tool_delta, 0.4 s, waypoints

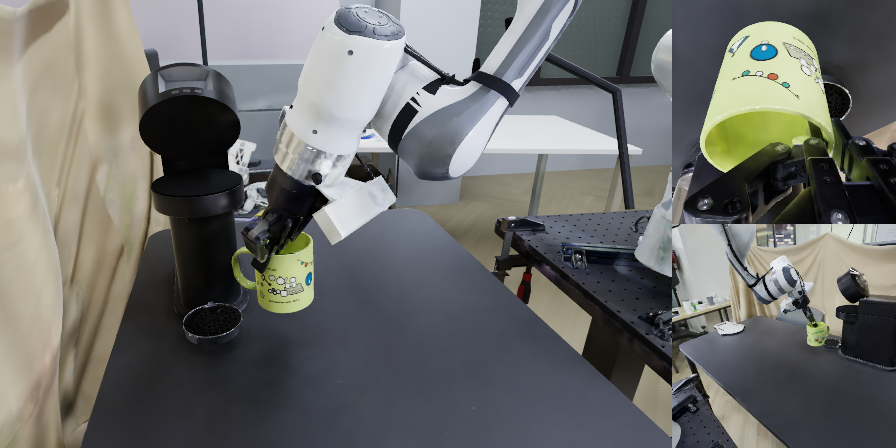R -98 302 576, -39 89 25, -53 0 -85, 9. Camera 460, 0 39 92, 100 0 0

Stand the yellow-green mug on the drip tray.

R462556530497499497491
